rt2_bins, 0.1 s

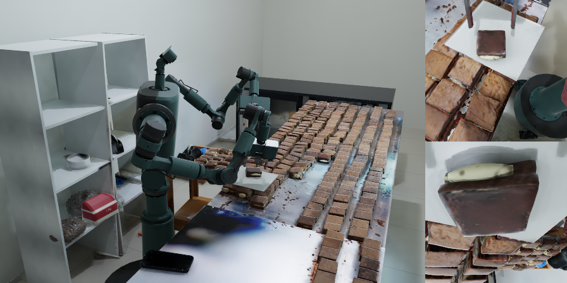R 503 -55 93, -7 39 -92, -99 9 12, 84. L 520 144 225, -10 -75 -65, -99 6 9, 83. Base. Camera 233 -1674 800, 5 94 -34, 100 -5 0

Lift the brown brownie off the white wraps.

0 128 129 124 128 128 131 9 128 128 128 128 128 128 8 128 128 128
